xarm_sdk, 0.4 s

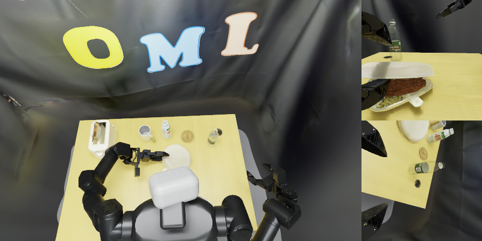R 270 -442 247, 77 31 -56, 37 -93 -1, 92. L 403 50 105, 0 -95 -33, 0 33 -95, 66. Camera -26 -30 1389, 47 -2 -88, -5 -100 -1
right.set_servo_cartesian([270.5, -441.6, 247.4, -179.2, -55.8, 21.3])
right.set_gripper_position(850)
left.set_servo_cartesian([402.9, 50.2, 104.8, -109.0, 0.0, 179.9])
left.set_gripper_position(607)

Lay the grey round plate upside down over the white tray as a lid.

left.set_servo_cartesian([402.5, 59.2, 88.7, -109.7, 0.2, 180.1])
left.set_gripper_position(608)
